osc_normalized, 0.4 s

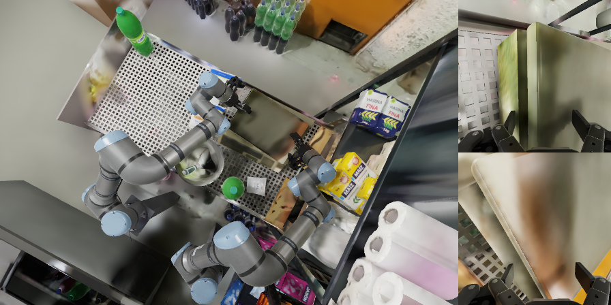R 817 -208 114, 33 49 -81, 30 76 58, 88. L 800 90 110, 15 -58 -80, 1 -81 59, 82. Camera 493 -39 1333, 6 5 -100, 58 -81 -1

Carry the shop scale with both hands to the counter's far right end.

[-0.006, -0.003, -0.009, 0.000, 0.000, 0.000, -1.00, -0.008, 0.002, -0.014, 0.000, 0.000, 0.000, -0.86]
